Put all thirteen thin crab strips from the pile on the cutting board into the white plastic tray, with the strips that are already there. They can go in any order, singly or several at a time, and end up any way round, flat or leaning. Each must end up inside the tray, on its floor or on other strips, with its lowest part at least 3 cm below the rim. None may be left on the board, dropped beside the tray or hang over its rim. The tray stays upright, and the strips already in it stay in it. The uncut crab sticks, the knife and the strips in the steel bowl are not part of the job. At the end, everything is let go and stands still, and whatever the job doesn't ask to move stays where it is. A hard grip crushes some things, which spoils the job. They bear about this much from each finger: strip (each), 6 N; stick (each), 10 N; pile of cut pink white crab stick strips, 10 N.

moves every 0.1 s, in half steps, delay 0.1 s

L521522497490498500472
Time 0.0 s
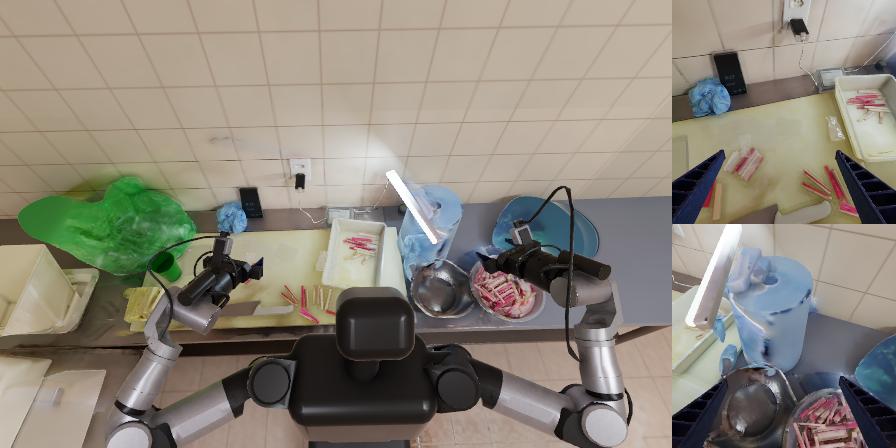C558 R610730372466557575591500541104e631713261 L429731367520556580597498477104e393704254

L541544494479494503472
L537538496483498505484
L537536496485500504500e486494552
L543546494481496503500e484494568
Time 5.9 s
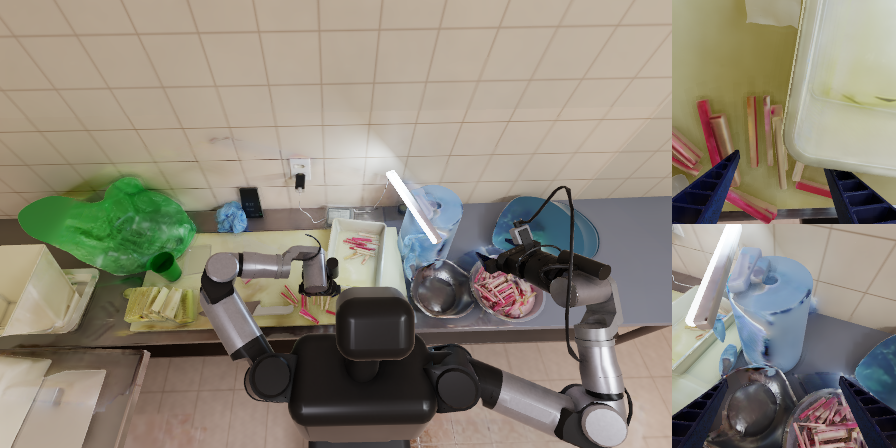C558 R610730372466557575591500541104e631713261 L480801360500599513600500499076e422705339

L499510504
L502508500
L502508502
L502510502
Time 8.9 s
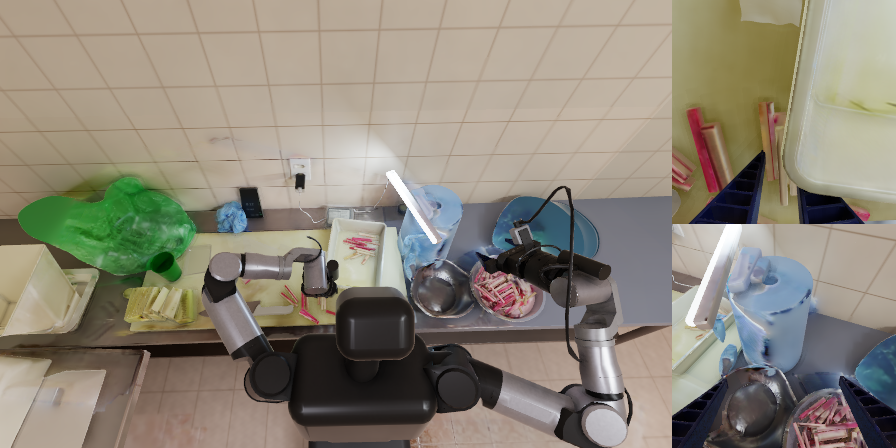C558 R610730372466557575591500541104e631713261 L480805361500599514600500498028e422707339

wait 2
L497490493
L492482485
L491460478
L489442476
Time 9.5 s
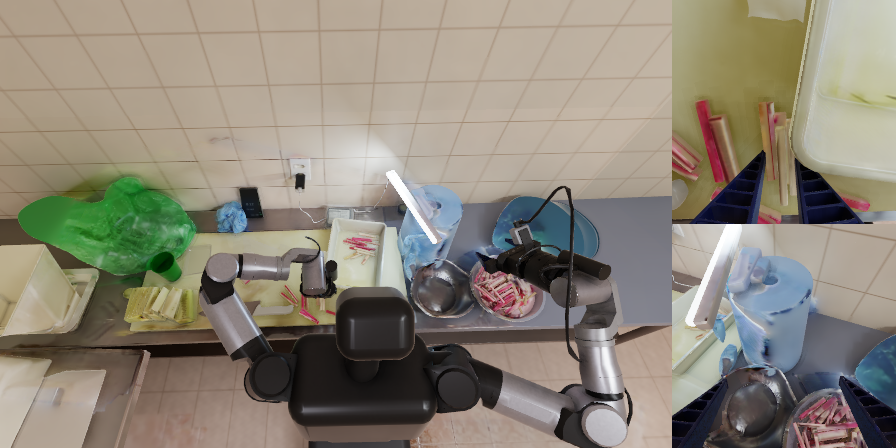C558 R610730372466557575591500541104e631713261 L478801358500599513600500498028e421704337

L494424487
L499416496
L505428507
L508446513
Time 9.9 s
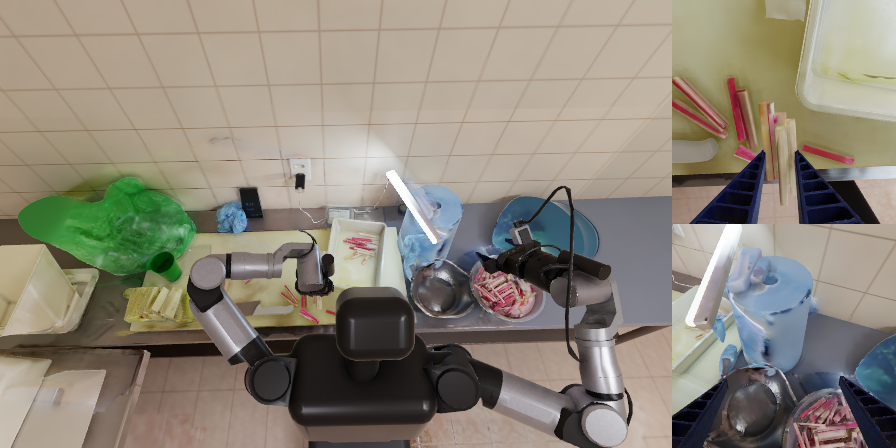C558 R610730372466557575591500541104e631713261 L477787356500599513600500498028e418698333

L505472509
L503492507
hold
hold
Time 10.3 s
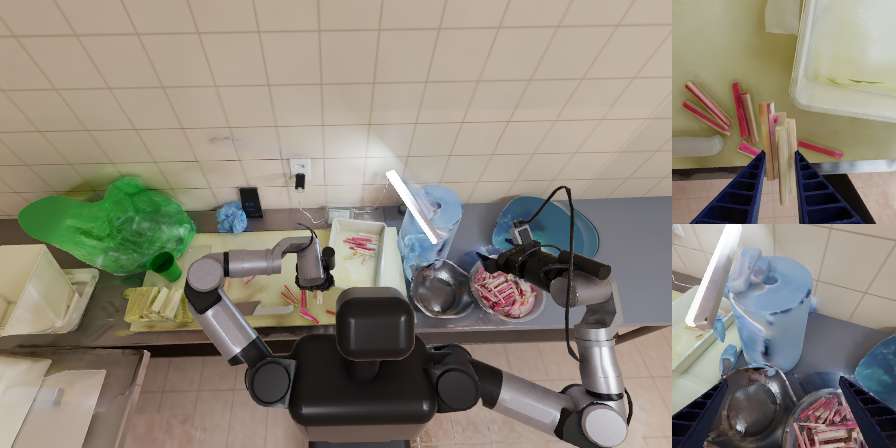C558 R610730372466557575591500541104e631713261 L478781358500599514600500498028e418695333

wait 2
L516500515500492498500
L530496529501484494500
L542494543501484494500
L549494550503486494500
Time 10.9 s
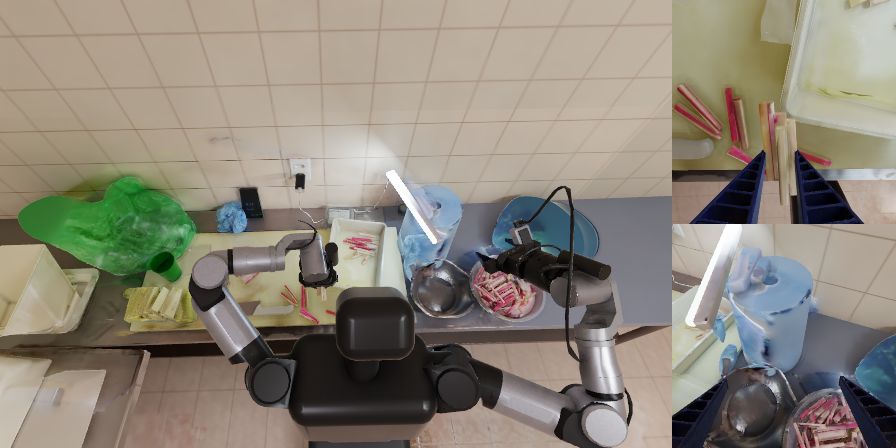C558 R610730372466557575591500541104e631713261 L483781363502599514600497506028e423696335

L542494543503488496500
L542494545501488496500
L547496550501486494500
L543496547501488496500
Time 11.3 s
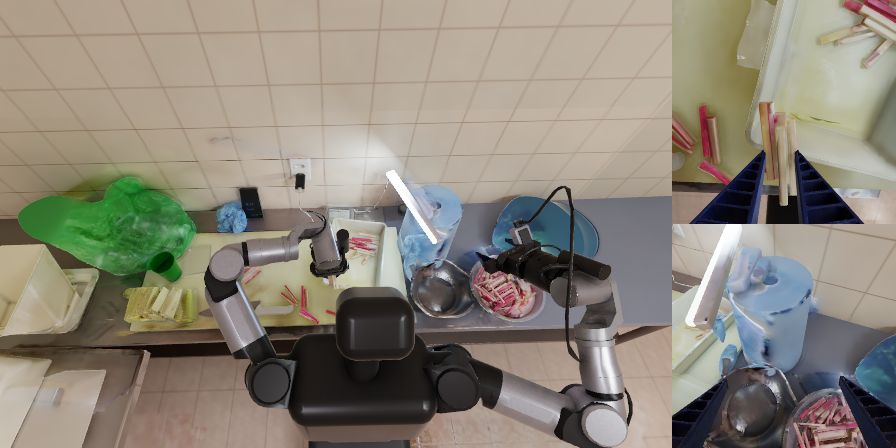C558 R610730372466557575591500541104e631713261 L493780373503599515599494515028e431698340

L544510545501488496500
L545524547503486494500
L534528540501488496500
L518544525501488496500
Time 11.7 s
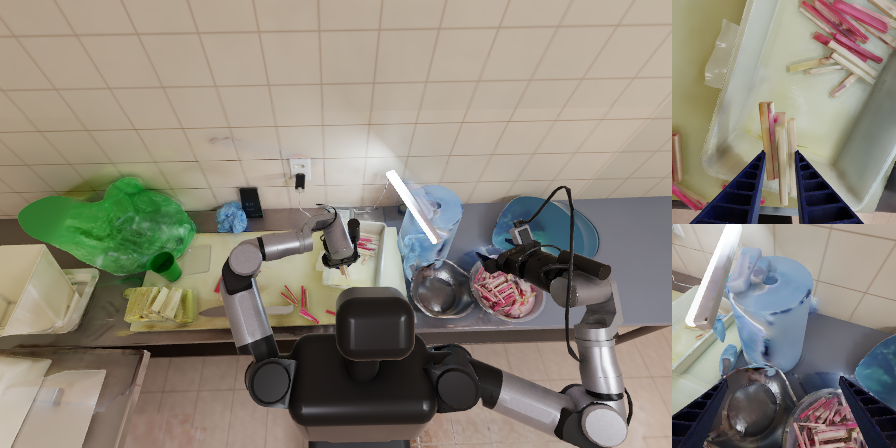C558 R610730372466557575591500541104e631713261 L501783380505599516597491522028e439700344

L510556514501488496500
L503556505498490498500
L503540505500492498500
L500532502500494498500
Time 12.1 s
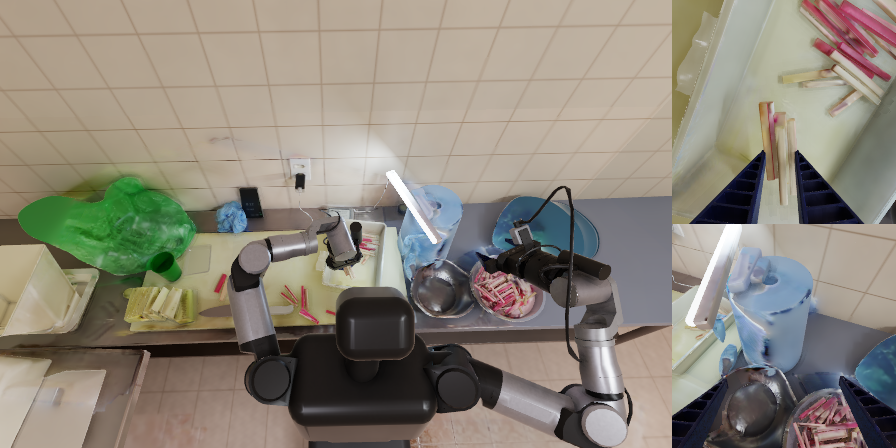C558 R610730372466557575591500541104e631713261 L504793384506598517595488530028e442706346

L500528500500494498500
L500526498
L500522498500496498500
L500518498
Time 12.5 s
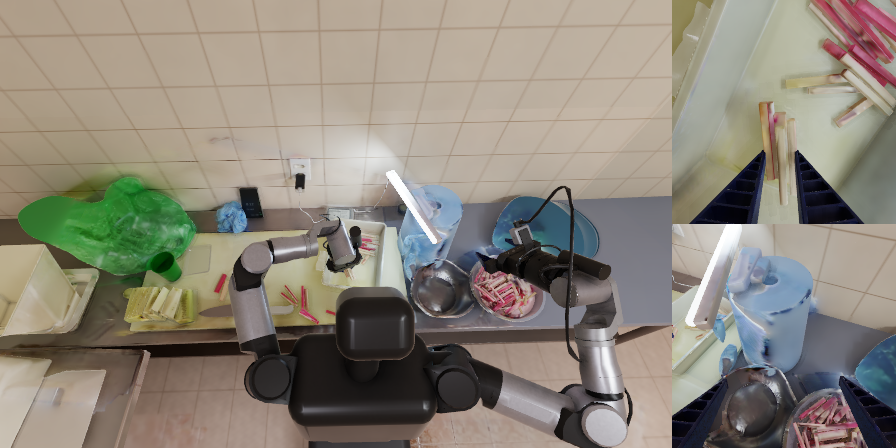C558 R610730372466557575591500541104e631713261 L504798384507598518593487533028e442708347

L498516498498496500500
L498514500
L500512500
L500512500500498498500
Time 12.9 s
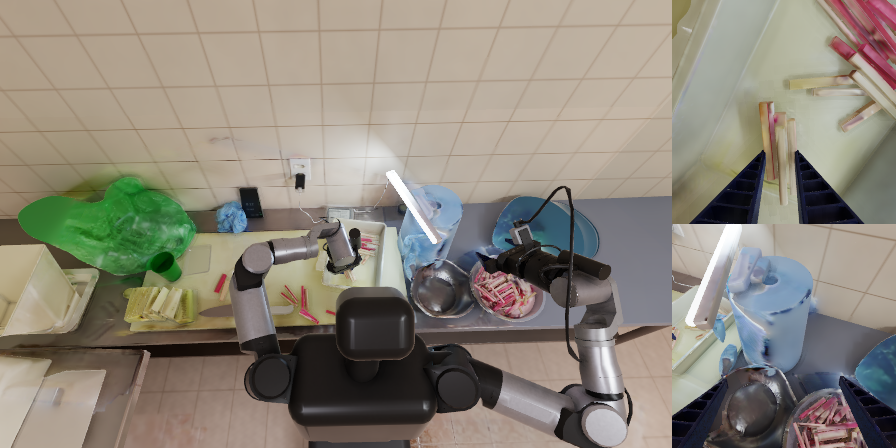C558 R610730372466557575591500541104e631713261 L504800384507598518593487535028e442709347

L500512500
L498508498500498500516
L498504500500498500516
L498502500500500500509
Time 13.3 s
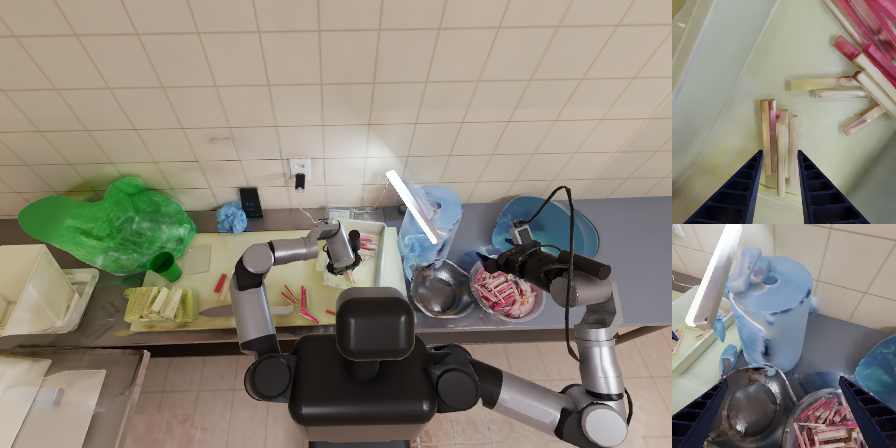C558 R610730372466557575591500541104e631713261 L504802384508598518592486537042e442710347

hold
hold
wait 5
L495476493498488502500
L492452489494478501500
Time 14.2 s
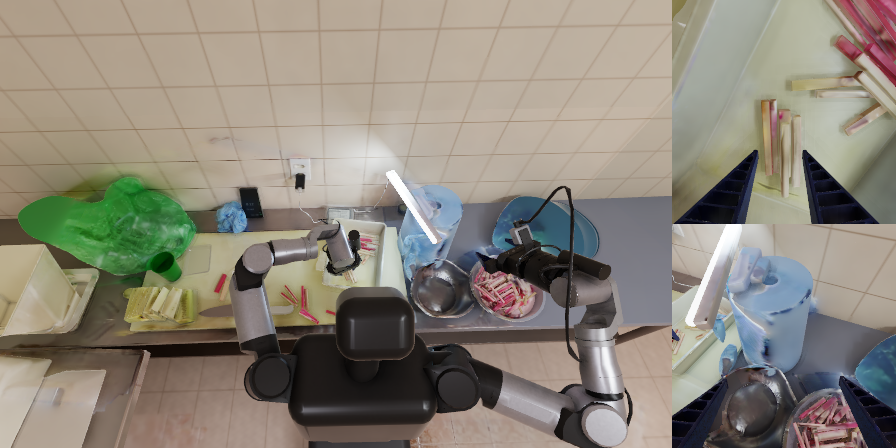C558 R610730372466557575591500541104e631713261 L503802383507598517591487538043e441709347

L485426478494478499500
L473416467494476499500
L468434459494480499488
L466454454496484501488
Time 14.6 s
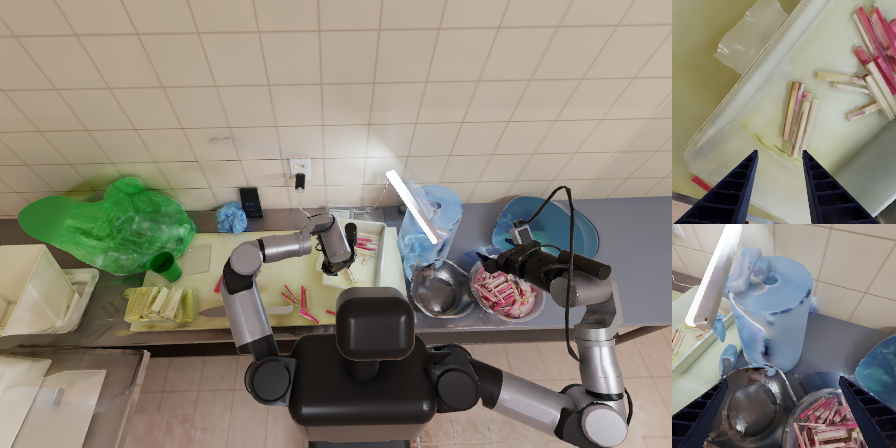C558 R610730372466557575591500541104e631713261 L497786377504599513582489556038e436701343

L468468455496486501493
L466480454496486499500
L458494447494484499500
L461498450494486501500
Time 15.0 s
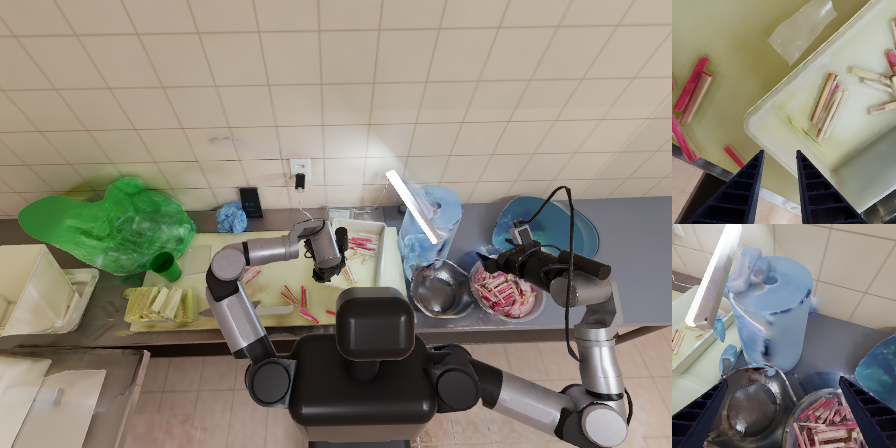C558 R610730372466557575591500541104e631713261 L490782368502599510576491565032e428697339

L463508450494486501500
L459516447496484501500
L461520450496486501500
L463528452494486501500
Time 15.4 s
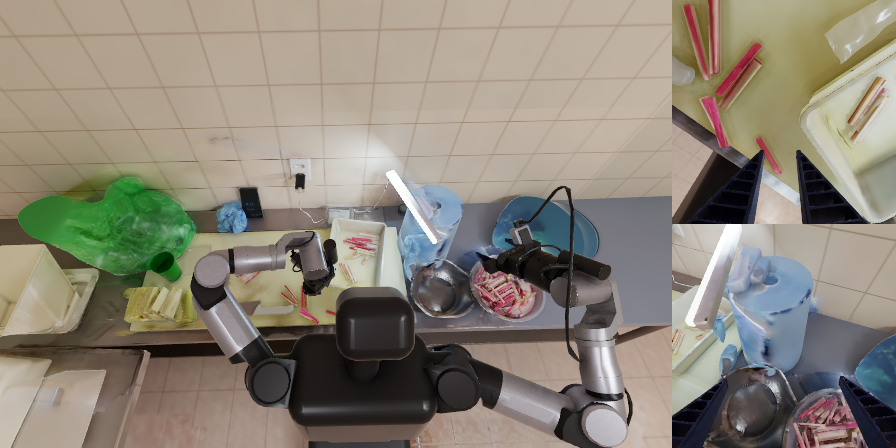C558 R610730372466557575591500541104e631713261 L481785356501600506567495574032e419696334

L463532454494484499500
L466530458494486499500
L480518475496492501500
L487518480498494502500
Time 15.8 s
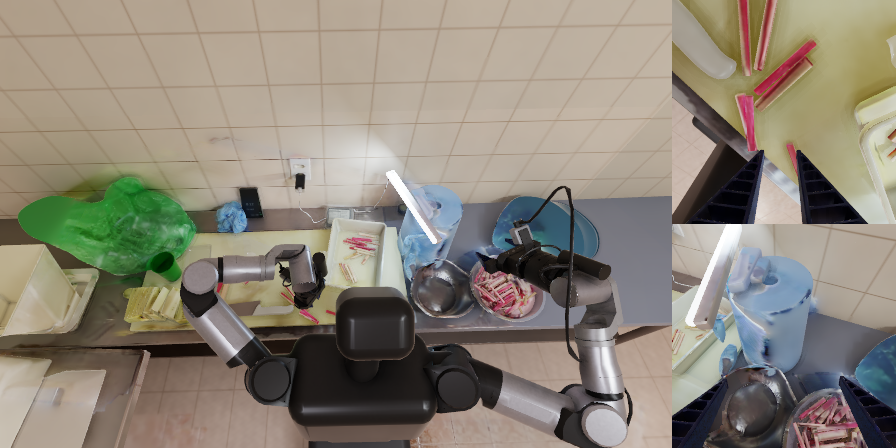C558 R610730372466557575591500541104e631713261 L474791349500600503559498581032e413698330

L487522482498492500500
L485520479496492499500
L488516484498494502500
L490514488498496502500
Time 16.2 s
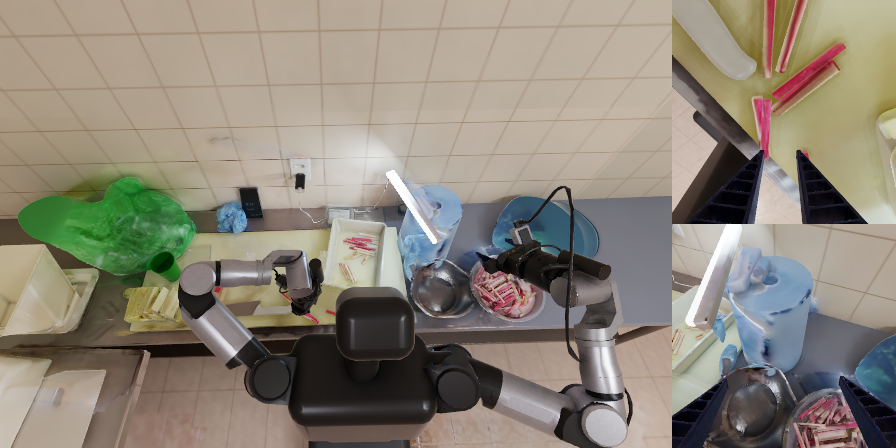C558 R610730372466557575591500541104e631713261 L472794346500600502555499583032e411699329

L493510491
L495508493500496500500
L495506493
L493506493498498500500
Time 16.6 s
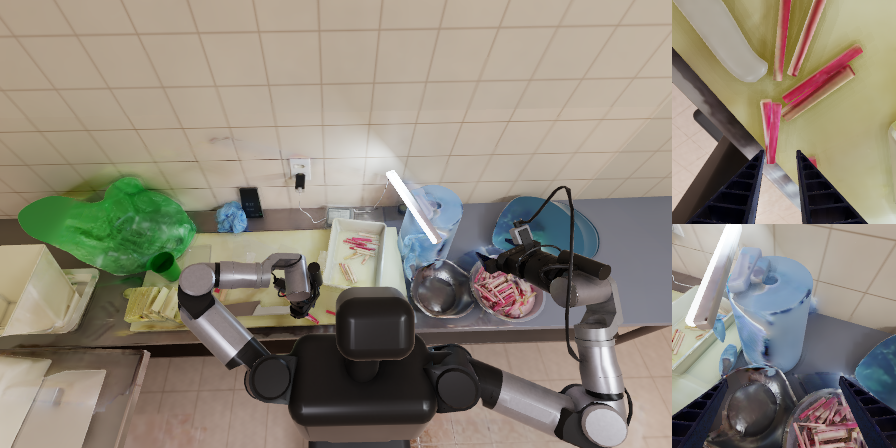C558 R610730372466557575591500541104e631713261 L470796344500600501553499585032e410700328

L495508493
L495508493498496500500
L497504495
hold
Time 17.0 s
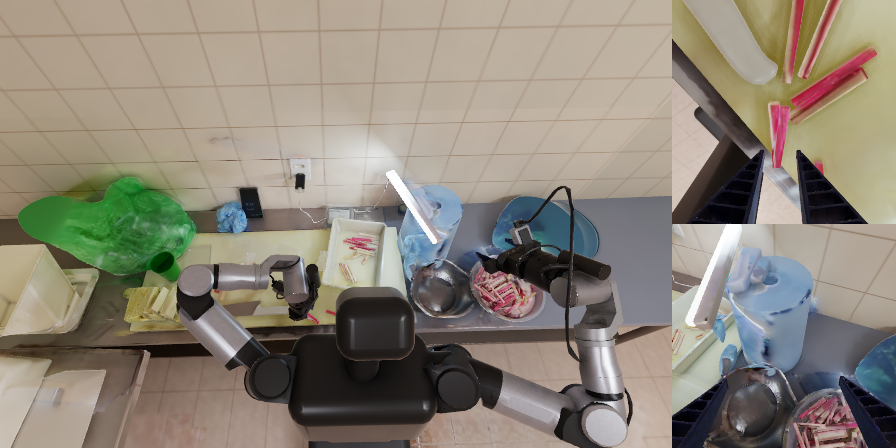C558 R610730372466557575591500541104e631713261 L469798343500600500552500585032e410701328

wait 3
L500512498
L501524496
L499532494
L501532496
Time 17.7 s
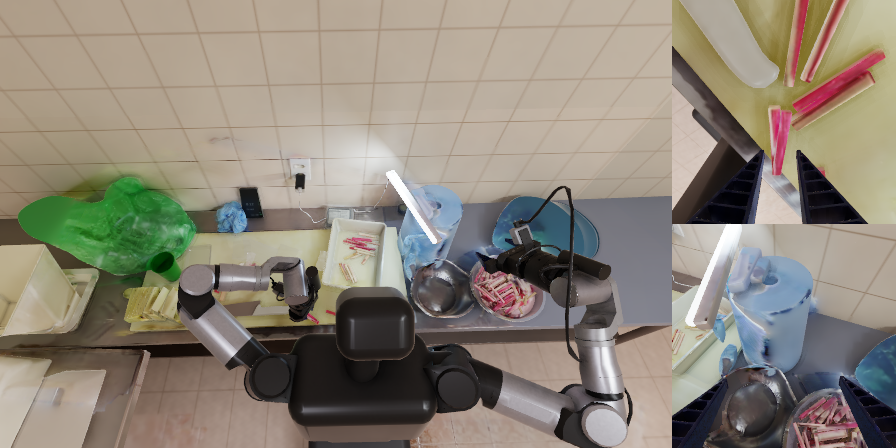C558 R610730372466557575591500541104e631713261 L469802343500600500551500586032e410702329

L500526498
L500518500
L500510500500502500478
L500504498500502500478
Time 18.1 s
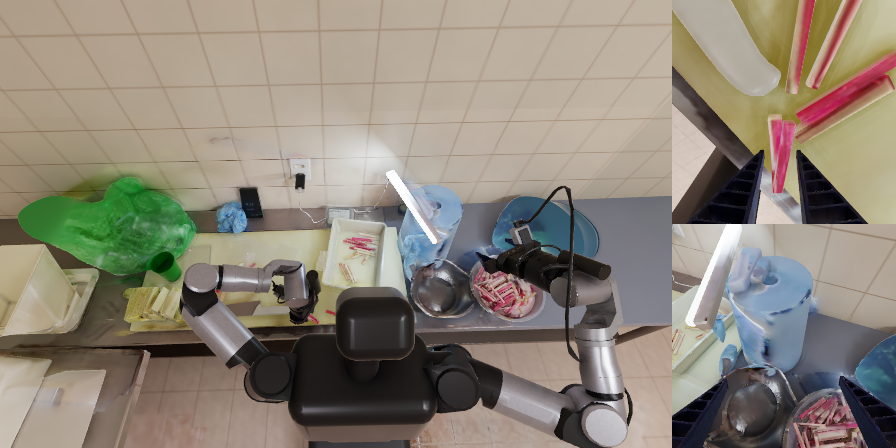C558 R610730372466557575591500541104e631713261 L469806342500600500552500586021e410704330

L502500500500502500488
hold
hold
hold
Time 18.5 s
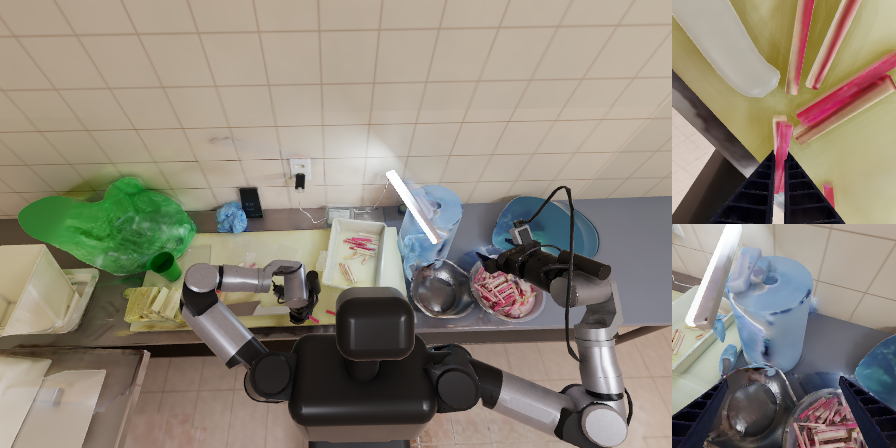C558 R610730372466557575591500541104e631713261 L469806342500600500552500585010e410704330

hold
L500484500
L502470500
L508444513
L515424522
L527418547
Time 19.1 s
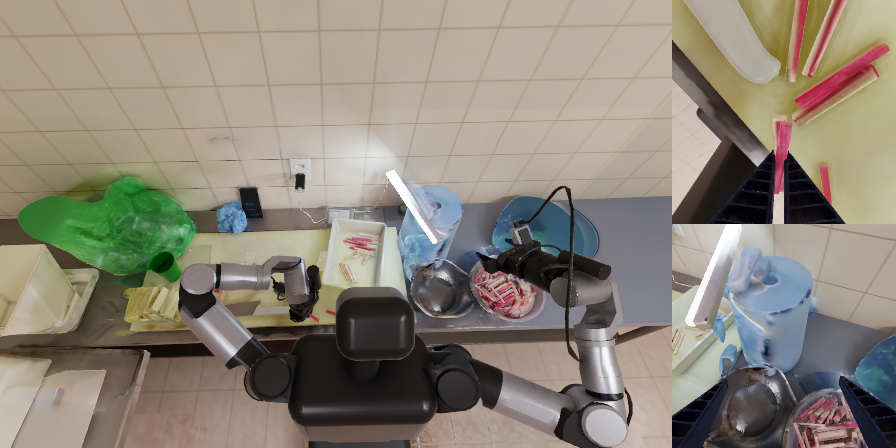C558 R610730372466557575591500541104e631713261 L470797343500600498553501585010e411701329

L536420558
L536438554
L530456545
L514478524
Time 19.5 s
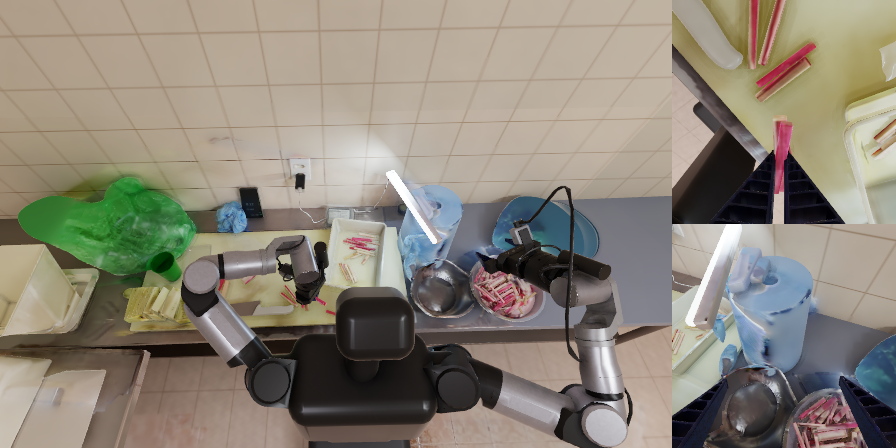C558 R610730372466557575591500541104e631713261 L477783353500600499553501585010e416696331

L504492511
hold
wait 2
L515496521502510500500
L530494541502520498500
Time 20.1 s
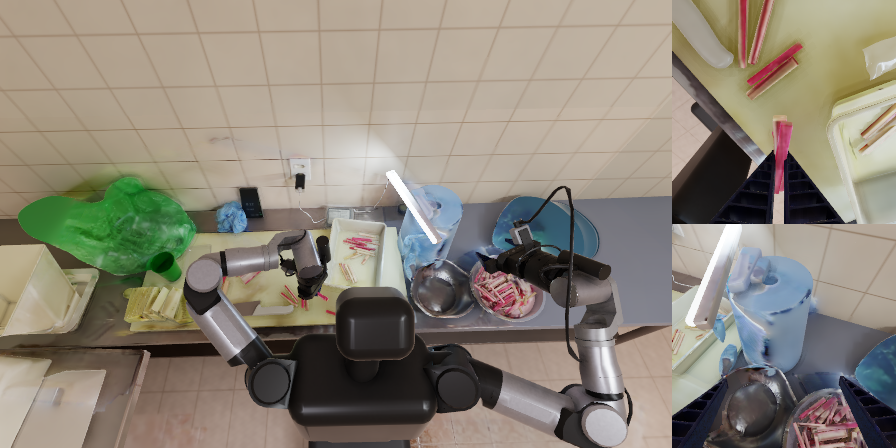C558 R610730372466557575591500541104e631713261 L479782356500600500555500583010e419695333

L540492555503520496500
L540492559503516496500
L540494559502514498500
L523496536500506500500
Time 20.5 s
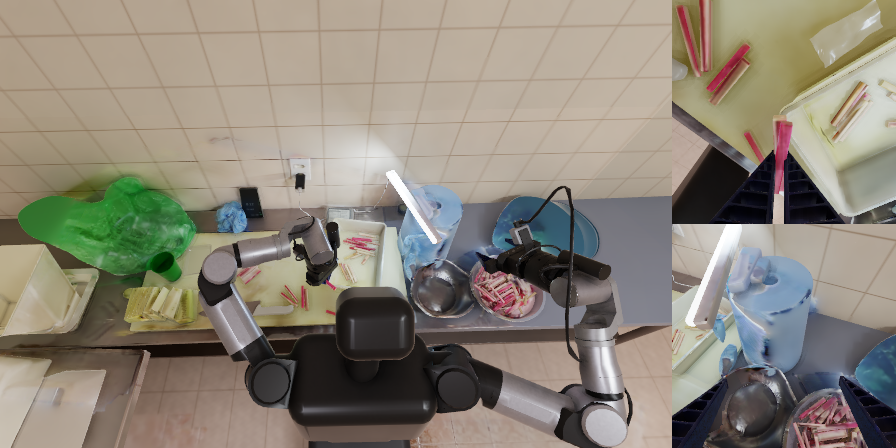C558 R610730372466557575591500541104e631713261 L486780366502600502566497575010e426697338

L525500534500506498500
L535504550502514498500
L540504559502514498500
L523502538500506498500
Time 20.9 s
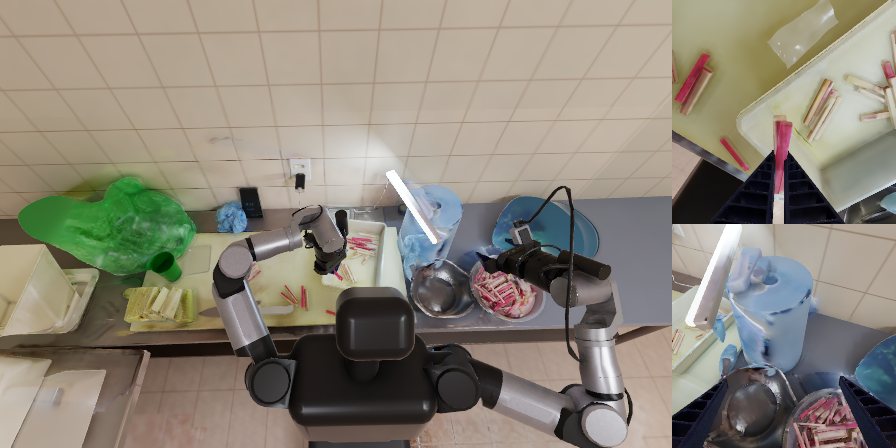C558 R610730372466557575591500541104e631713261 L494780377503600503574496568010e435700342

L512528524500508498500
L513554520500514498500
L511558518500512500500
L506540513502508500500
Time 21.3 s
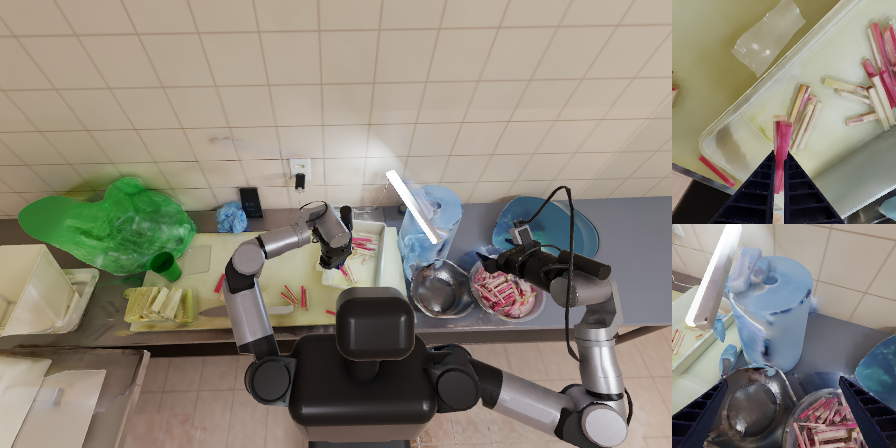C558 R610730372466557575591500541104e631713261 L497788381504600503579495561010e439704345

L501534506502506498500
L498534502500508498500
L496532499500508500500
L500524502
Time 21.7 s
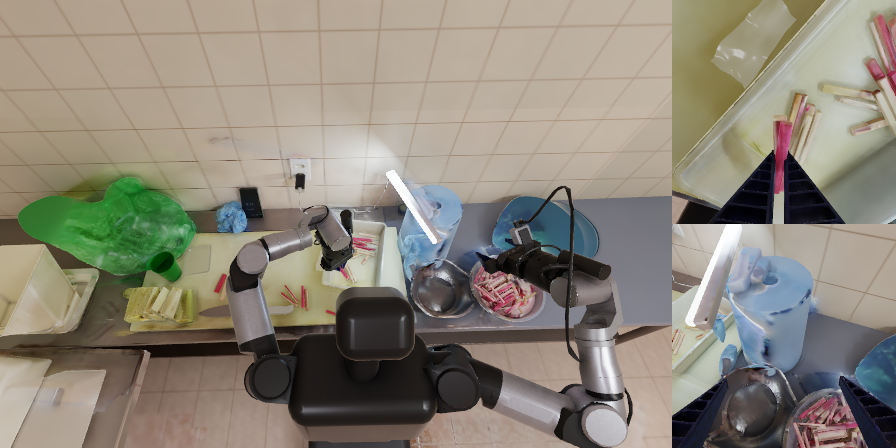C558 R610730372466557575591500541104e631713261 L498794382505600504582493557010e440708346

L500520500500504500500
L498516500
L498514502500504500500
L498514502
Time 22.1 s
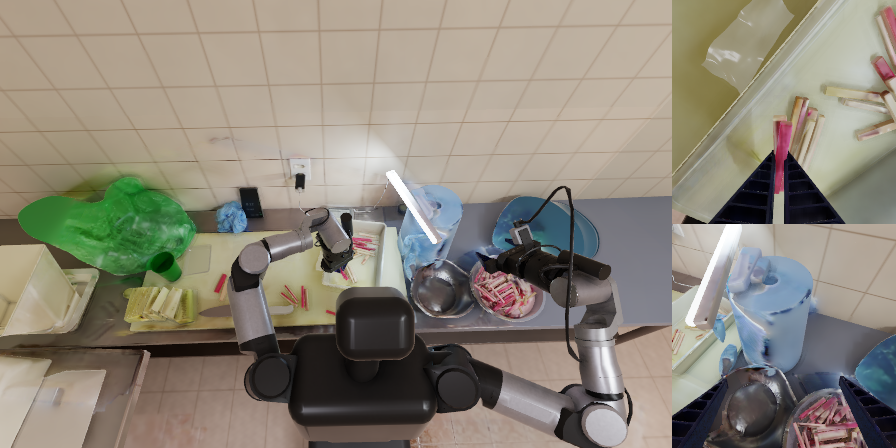C558 R610730372466557575591500541104e631713261 L498797382506600504584493554010e441710347

L498514502
L498514500500502500500
L498512500
L498508500500502500511
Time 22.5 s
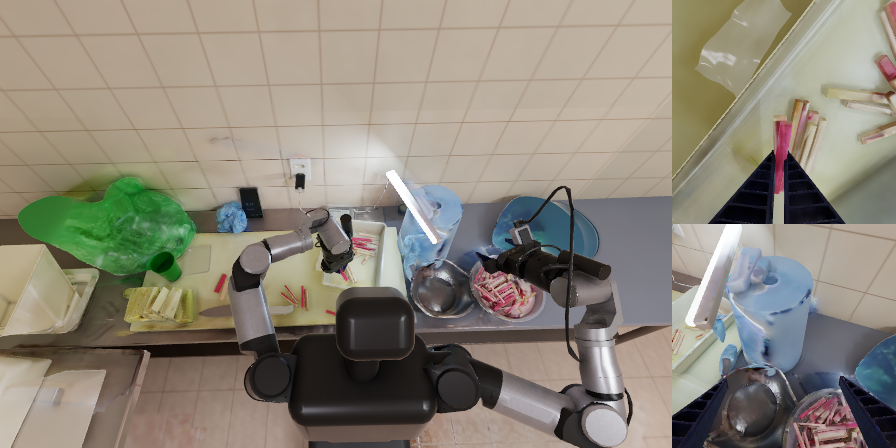C558 R610730372466557575591500541104e631713261 L498799382506600503584493553010e441711347

L500504500500502500511
L500502500500500500507
hold
hold
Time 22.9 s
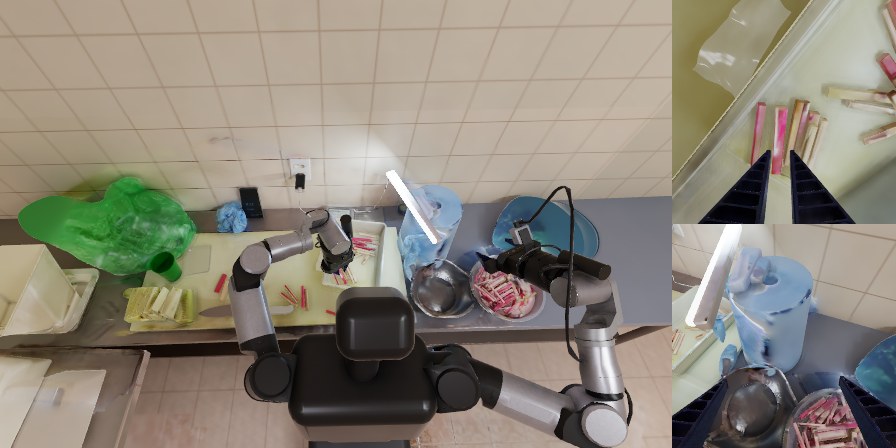C558 R610730372466557575591500541104e631713261 L498799382506600503585493553020e441711347

hold
hold
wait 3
L494472499500504502500
L490446497500506502500
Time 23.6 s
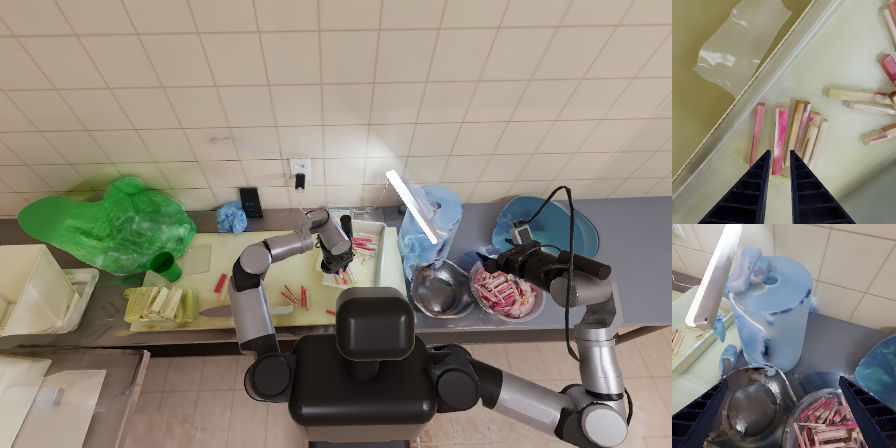C558 R610730372466557575591500541104e631713261 L497799382505600503585494552020e440710346

L472424486500506502500
L450420472500506502500
L444444469500506502540
L445470465500506502540
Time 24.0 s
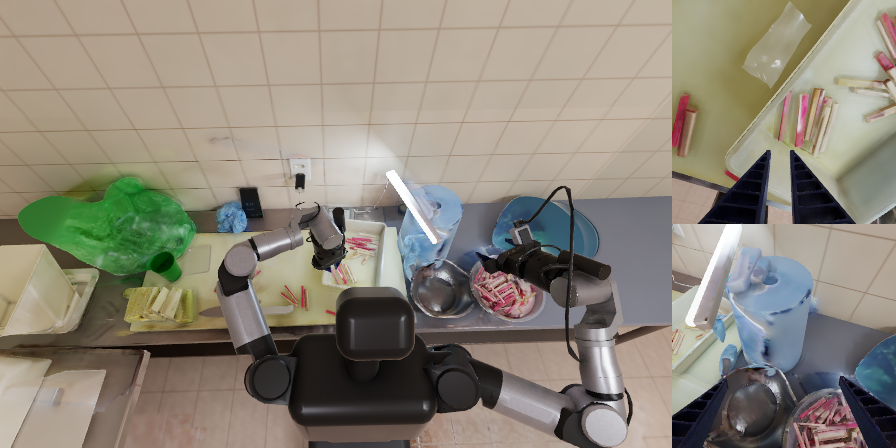C558 R610730372466557575591500541104e631713261 L490785378504600502587495549027e433703343

L443480463500506502540
L441490465500506502539
L441502465498506502527
L441510463498506502511
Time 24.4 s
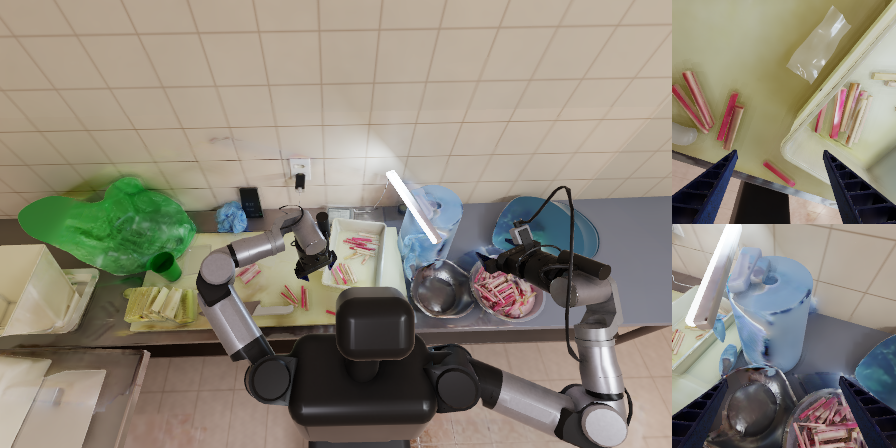C558 R610730372466557575591500541104e631713261 L477782371503600502589497546085e422700336

L443520465
L444530467498504502500
L450530470497506504500
L469520479
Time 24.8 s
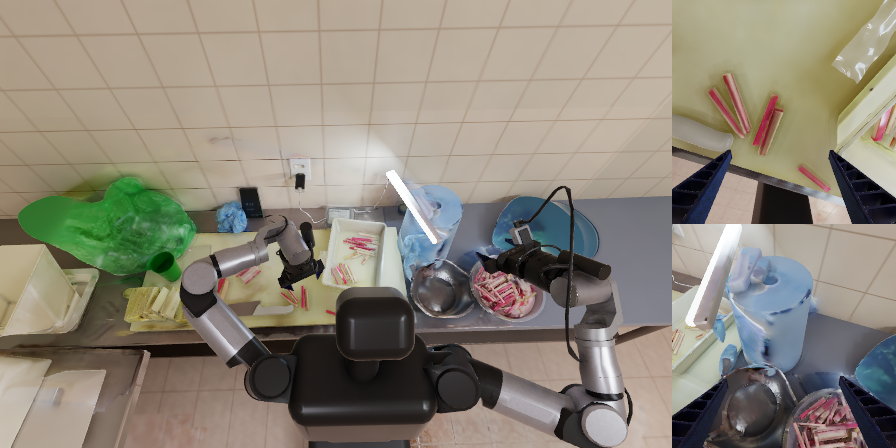C558 R610730372466557575591500541104e631713261 L464787364501600501590499543091e412701330

L482522485
L483528489
L485528490498502502500
L489522492
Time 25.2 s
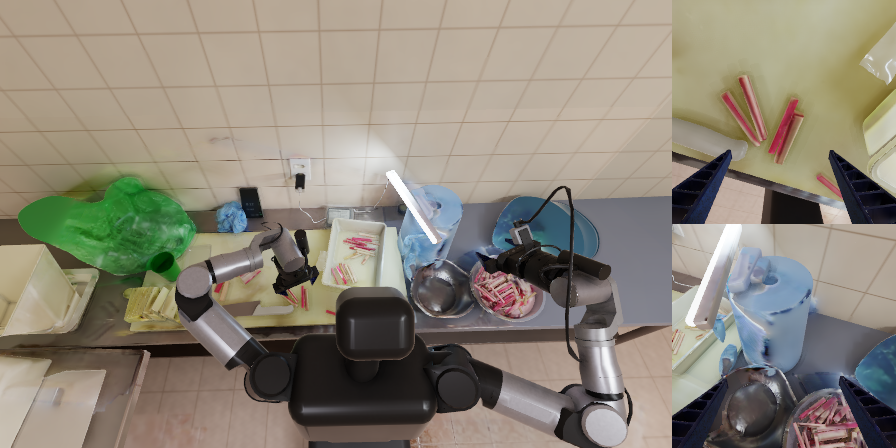C558 R610730372466557575591500541104e631713261 L461792362500600501591499542091e409702328

L491518495
L493516495
L493512495500502500500
L495510495
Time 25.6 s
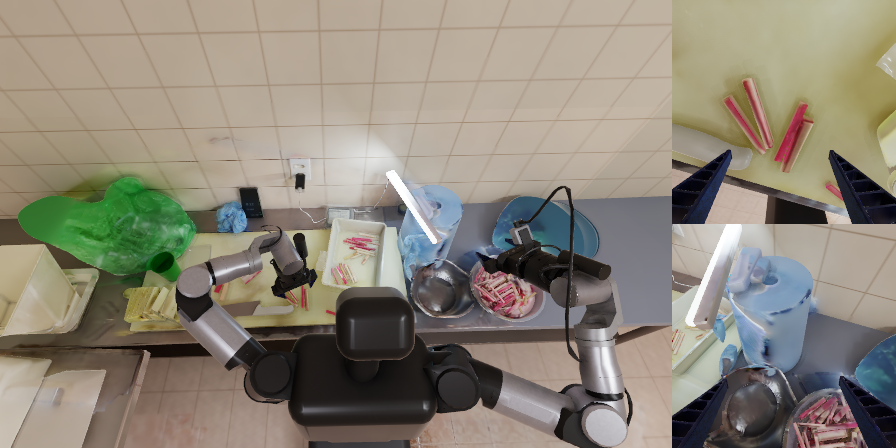C558 R610730372466557575591500541104e631713261 L459795361500600500591500541091e408704328

L494510497
L494510497
L495508495
L497506495
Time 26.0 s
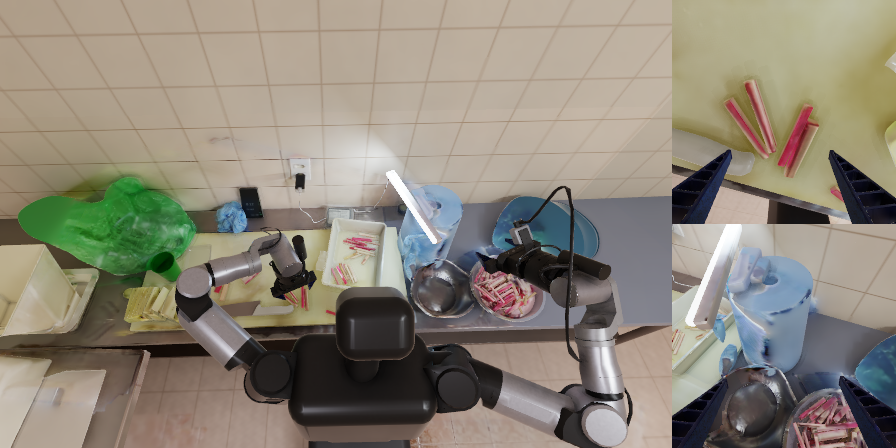C558 R610730372466557575591500541104e631713261 L458797361500600500591500541091e408704327

L498502498
hold
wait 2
L498512500
L498524500
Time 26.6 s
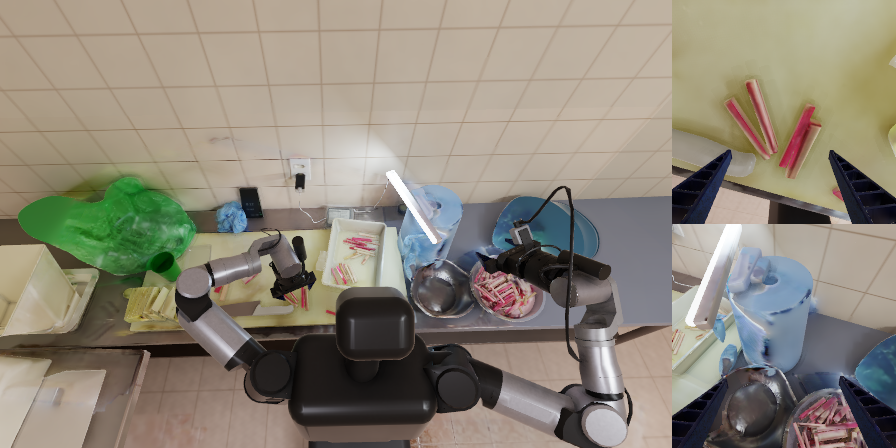C558 R610730372466557575591500541104e631713261 L458798361500600501591499541091e407705327

L498520498
L500514500
L500516500
L500516500
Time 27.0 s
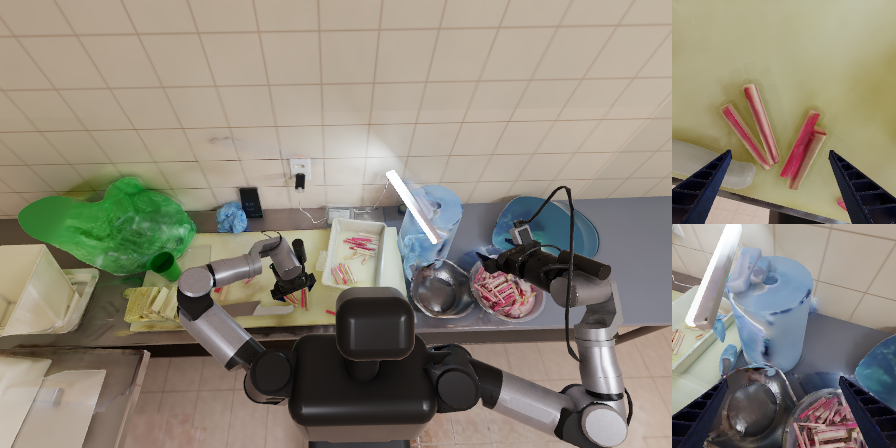C558 R610730372466557575591500541104e631713261 L458802360500600501591500541091e408706328

L500512500
L502510500
L502512500
L500512500
